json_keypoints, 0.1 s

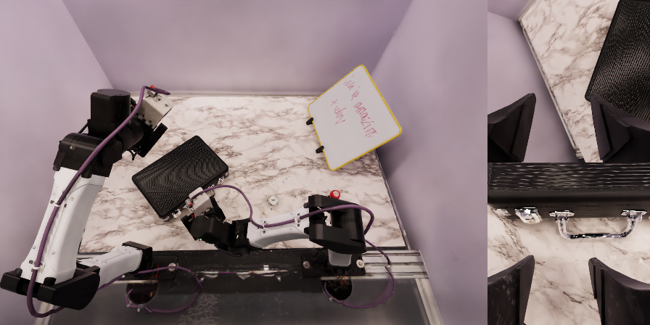R 147 134 70, 67 57 -47, 65 -76 0, 59. L 297 274 332, 80 -4 -60, -43 -74 -52, 60. Camera -135 12 889, 51 -3 -86, -2 -100 2
{"right": {"points": [66.5, 65.5, 126.6, 121.2, 164.4, 70.1, 172.7, 103.9, 69.9]}, "left": {"points": [201.1, 279.0, 404.0, 280.2, 244.5, 311.5, 314.4, 303.4, 353.3]}}

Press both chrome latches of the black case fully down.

{"done": true}
